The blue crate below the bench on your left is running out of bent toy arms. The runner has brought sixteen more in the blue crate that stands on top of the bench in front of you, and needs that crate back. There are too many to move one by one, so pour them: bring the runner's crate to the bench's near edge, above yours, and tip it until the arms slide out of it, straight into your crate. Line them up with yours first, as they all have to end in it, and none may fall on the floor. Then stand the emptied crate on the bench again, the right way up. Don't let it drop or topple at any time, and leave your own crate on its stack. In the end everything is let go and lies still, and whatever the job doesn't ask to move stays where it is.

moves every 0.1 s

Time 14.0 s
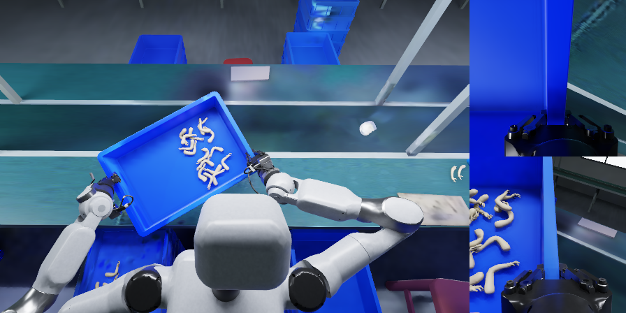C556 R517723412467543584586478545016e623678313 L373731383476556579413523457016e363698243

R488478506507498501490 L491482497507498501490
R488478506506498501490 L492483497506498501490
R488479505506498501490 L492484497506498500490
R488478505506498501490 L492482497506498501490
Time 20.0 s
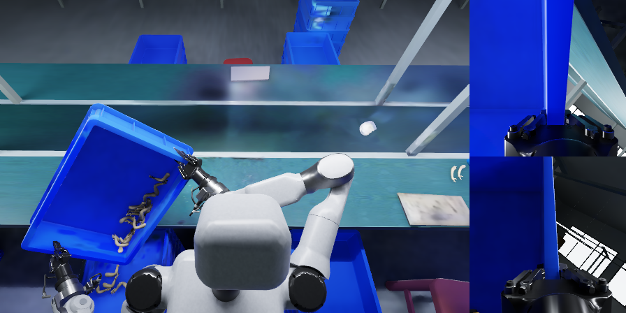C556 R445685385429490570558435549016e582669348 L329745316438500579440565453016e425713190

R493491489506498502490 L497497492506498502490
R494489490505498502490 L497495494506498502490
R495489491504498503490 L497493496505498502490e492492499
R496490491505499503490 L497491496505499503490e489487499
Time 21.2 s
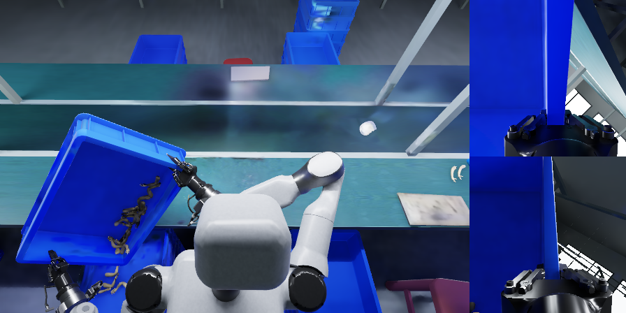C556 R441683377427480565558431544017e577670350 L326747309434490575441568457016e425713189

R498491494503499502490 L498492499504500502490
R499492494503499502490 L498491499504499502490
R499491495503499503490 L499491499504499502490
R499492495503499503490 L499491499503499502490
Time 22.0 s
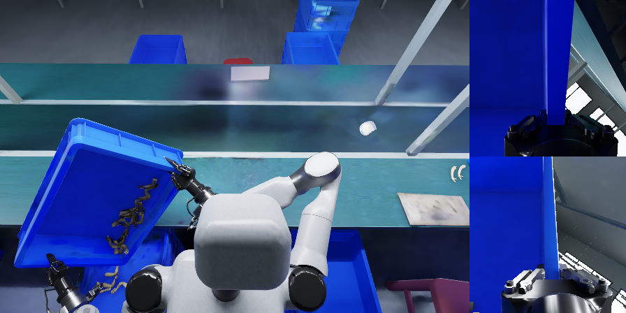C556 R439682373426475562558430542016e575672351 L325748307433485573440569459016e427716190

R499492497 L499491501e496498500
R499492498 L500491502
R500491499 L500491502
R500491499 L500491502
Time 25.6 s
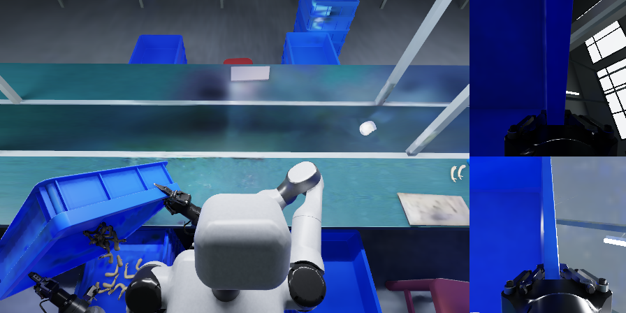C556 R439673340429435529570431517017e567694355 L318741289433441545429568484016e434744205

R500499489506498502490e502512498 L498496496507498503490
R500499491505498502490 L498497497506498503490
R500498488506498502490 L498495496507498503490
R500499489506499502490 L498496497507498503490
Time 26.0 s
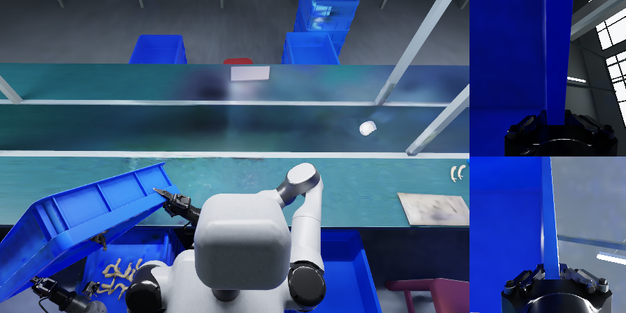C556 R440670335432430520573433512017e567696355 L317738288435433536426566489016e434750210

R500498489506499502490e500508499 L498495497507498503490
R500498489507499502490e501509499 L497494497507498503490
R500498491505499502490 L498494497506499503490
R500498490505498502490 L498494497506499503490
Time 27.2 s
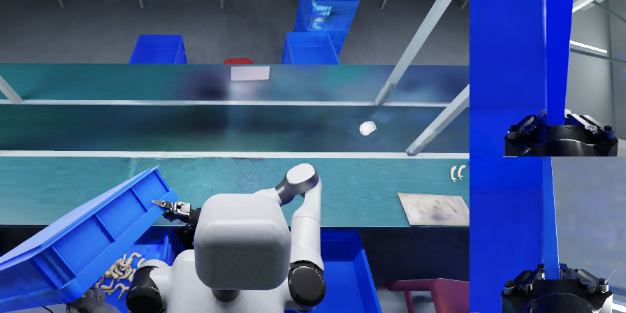C556 R443664322439421497579439500017e567697355 L316729284441420513419559499016e433760223

R502500494502500501490e503507499 L501497499503500501490
R501500496502499501490 L501498500503500501490
R500500496 L501498500502500501490
R500500496501500500490 L501499500502500501490
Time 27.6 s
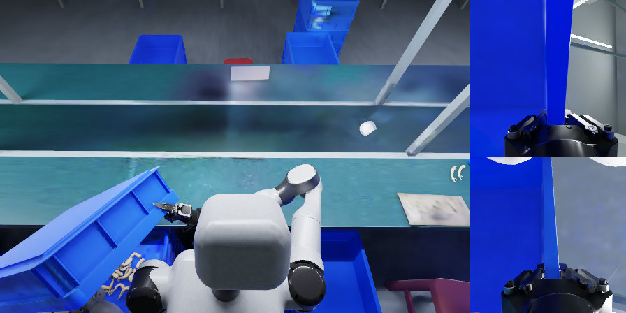C556 R444664320441420493581441498017e567697354 L316727283443419509418558501016e433762225

R500501497 L501499500e503505507
R500501498501500500490 L501499500501500501490
R500500498 L501499500502500500490
R500500497501500500490e503505499 L501499500502500501490
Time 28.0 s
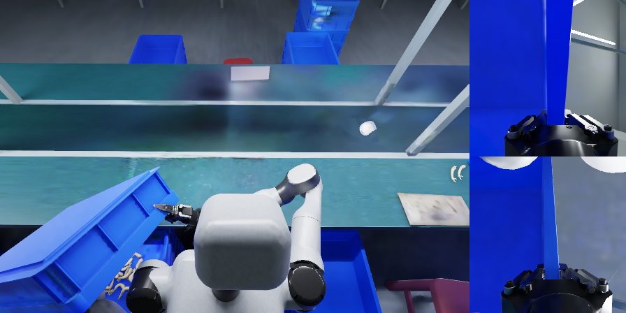C556 R445663318442419490581442497017e567697354 L317726282444418507418557502016e434763227

R500500497501500500490e503506499 L501499500
R500501498500500500490 L501499501501500500490
R500500498501500500490 L501499501502500501490
R500500498 L501498501
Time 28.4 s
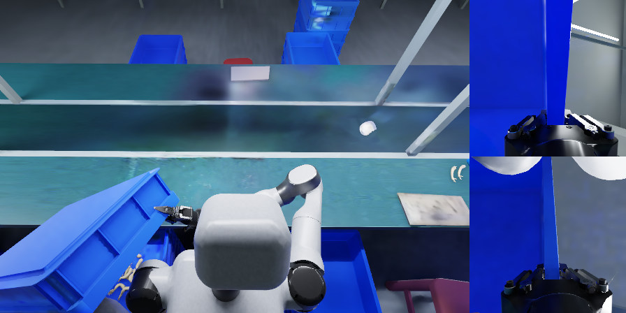C556 R446662317443419488582443496017e568698354 L317725281445417504417556503016e434764229

R500501498501500500490 L501499501501500501490
R500500498 L501498500502500501490
R500500498500500500490 L501498501
hold
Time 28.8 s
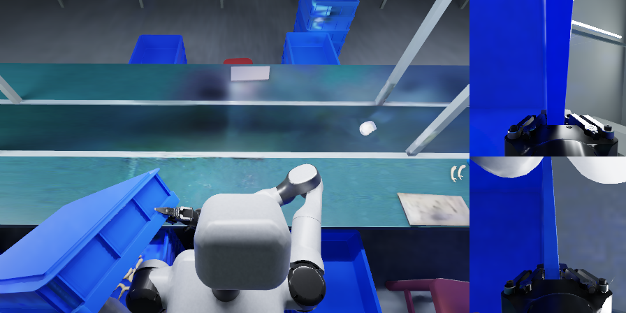C556 R446662315444418486583444495017e568697354 L317724281445416502416555504016e434765230

R499502501 Le503503504
R498502501 L500501502e503503504
R498502501 L500502502
R498502501 L500502502
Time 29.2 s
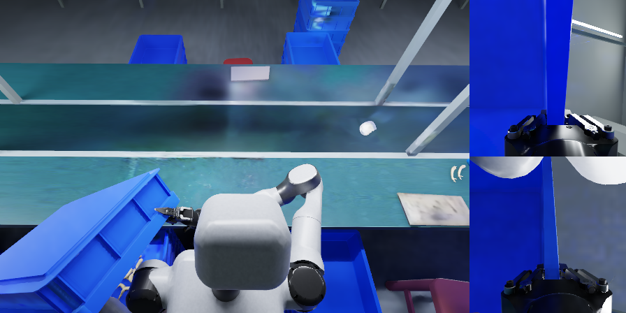C556 R447662315444418485583444495017e568697354 L317724281446416501416554504016e434765231

R498502502 L500502502
R498502502 L500502502
R498502501 L500502502
R498504507496501498490 L501503505496501499490
R498505514493502497490 L501504509493502498490
R499507516491502497490 L502505510491503498490
R499506515491502497490 L502505510491503497490
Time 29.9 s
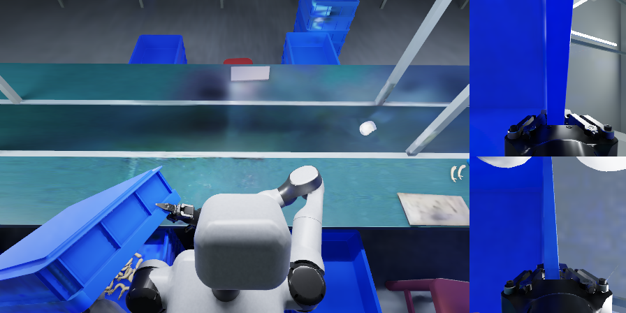C556 R446663320442419494581442498016e570699354 L317725283444418510417556501016e435763227

R499505513492502498490 L502504509492503498490
R500505512492502498490 L502504510492503498490
R500506514491503497490 L503504512492503497490
R501505515491503497490 L504504512492503497490
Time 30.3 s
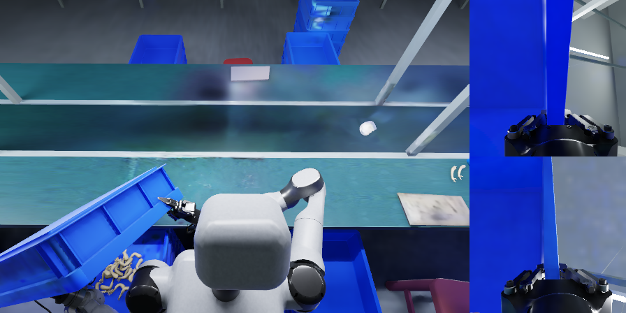C556 R447664326439421505580439502017e572702353 L318726286442421520419559498016e435759220

R500506513492502498490e502500499 L503504509492503498490
R500507513492502498490e501498500 L503504509492503498490
R501507514492502497490 L503504510492503498490
R502507514492502497490 L504503511491503498490
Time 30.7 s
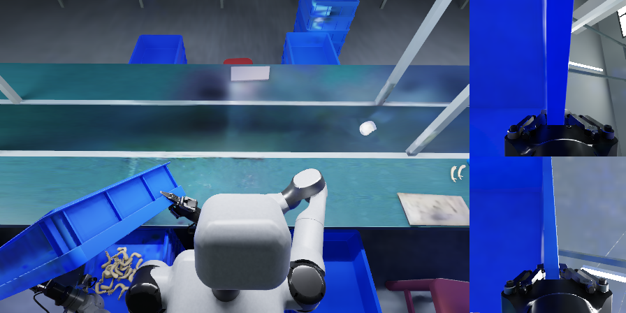C556 R447667332437423515578438507016e573702352 L319727289441425531421560493016e435754215

R502507514491503497490 L504503511491503498490
R502506512492502498490 L503503509492503498490
R502506512493502498490e501496500 L504503509493503498490
R502506513493502498490e501494501 L504504510492502498490
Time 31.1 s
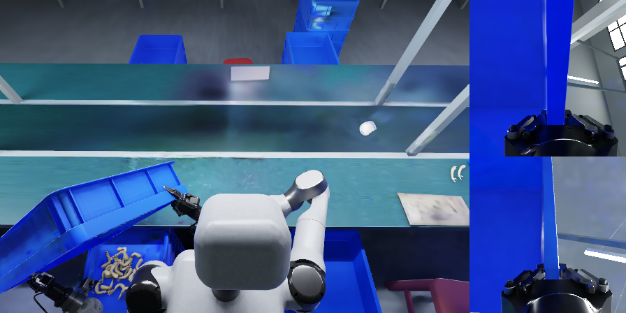C556 R448669337436428525576436512016e575703351 L320728292440431540422562489016e435749209

R502506513493502498490 L505503510492502498490
R503507513492502498490 L505503510492503498490
R503507512492502498490 L505503510492503498490
R503507513493502498490e503495500 L505504510493503498490
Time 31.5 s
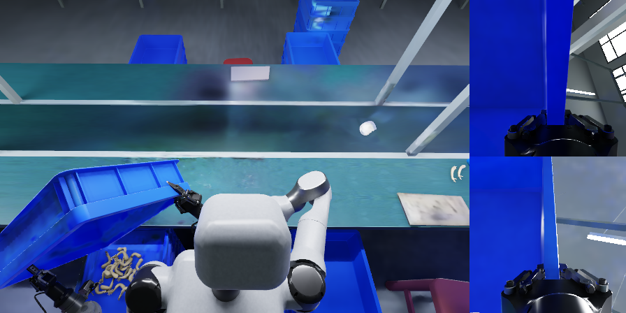C556 R449671343435432535575436516017e577704350 L322729295439437549423562485016e435743204

R503507513493502498490e503492500 L505503510493502498490
R503507513493501498490 L505503510493502498490
R504507512493501498490 L506503509493502498490
R504507512494501498490 L506503509493502498490
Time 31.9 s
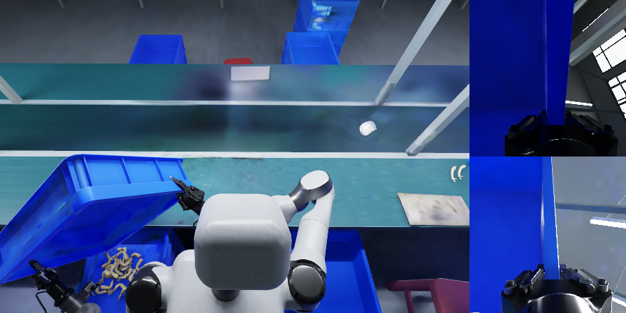C556 R451674349434438542574436521017e579702350 L324730298439444556424563480016e434738200

R504508512494501498490 L506503509493502498490
R503508512494501498490e503493500 L505504509493502498490
R503508511493501498490e502491501 L505504509493502498490
R504507511494501499490 L506504508494502498490
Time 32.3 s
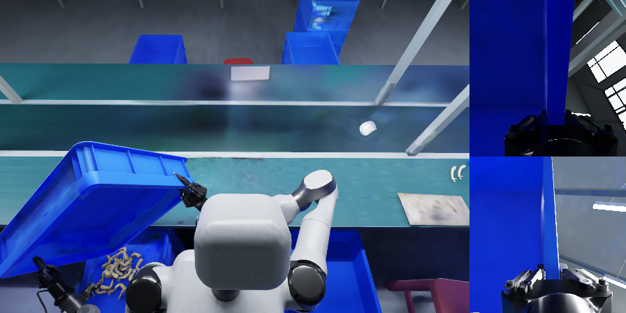C556 R452677354434443549573437525017e582700349 L325730301439451562425562476016e434733197

R504507511494501499490 L506503508494502499490
R504508512494501498490 L506504509494502499490
R505508512494501498490 L506504509494502499490
R505508512494501499490e505492499 L507503509494501498490
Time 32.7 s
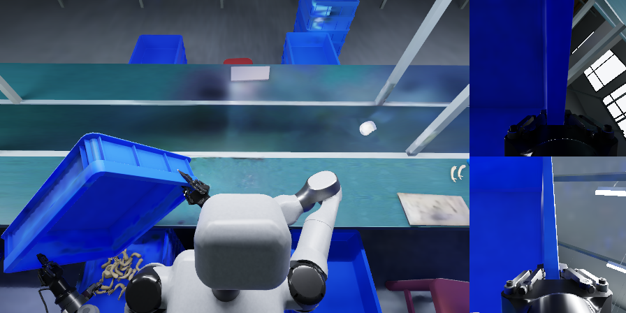C556 R454680359434449555572438530016e585699348 L327731304439457567426561472016e433728194

R504508512495501499490e504491500 L506503508494501498490
R504507511495501498490 L506503508494501499490
R504509512494501498490 L506504508494501499490
R504508511495501499490 L506503508494501499490
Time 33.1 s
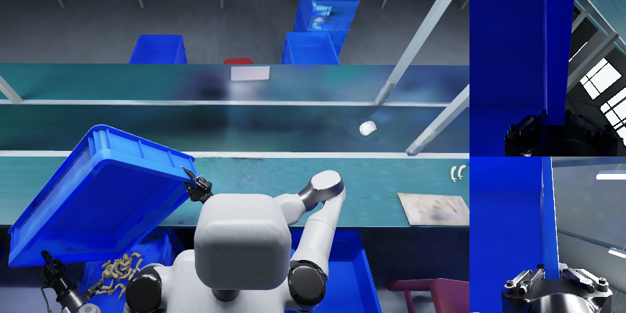C556 R456683364434454559572439533017e587697347 L329732306439463570427560468016e432723192

R502505507497500499490 L504501505496501499490
R503505507496500499490e503491500 L504502506496501499490
R504507509495501499490e504490499 L505503508495501498490
R505508510495501498490 L506503508494502499490
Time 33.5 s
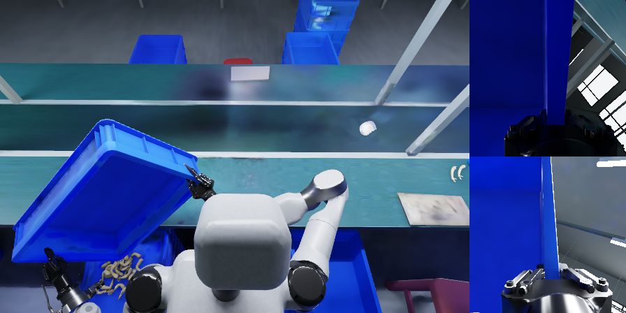C556 R457685368434459563572440536017e588695347 L331733309439469573427559465016e431719190

R504509511495500498490 L506504508494502499490
R504509511495501498490 L506503508494501499490
R505507512495501499490 L506502509494501499490
R505507511495501499490 L506502508495501499490
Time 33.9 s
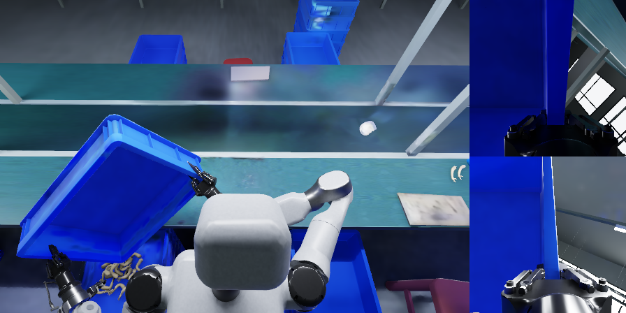C556 R459689373434465567571442540017e592694345 L333734312440476576428558462016e429715189

R505507510495501499490e504489498 L506502509495502499490
R505508510495501498490e504487499 L506502509494502498490
R506508511495501498490 L506502509494502499490
R506509511495501498490 L506502509494501499490
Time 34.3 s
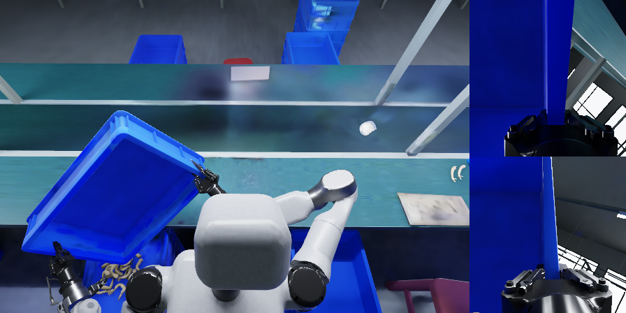C556 R461693378434472570570443543017e594691344 L335736315441484579429556459016e427710188

R505508511494501498490 L506503509494501499490
R505508510494501499490 L506502509494502499490
R505507509495501499490 L505500508495502499490
R506508509495501499490e503489498 L505501510495502499490
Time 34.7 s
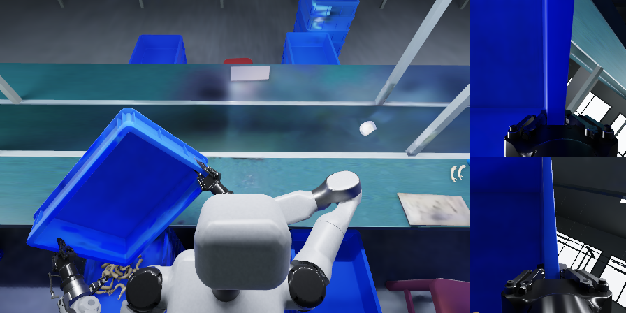C556 R464696382435479573570446547017e596689342 L337737318442491581429555456016e424706188

R506508510495502498490e503487498 L506502511494502499490
R506508510495502498490 L506503511494502499490e487484500
R506508510494501498490 L506502510494502499490e486483501
R506508510495501498490 L506501510494502499490
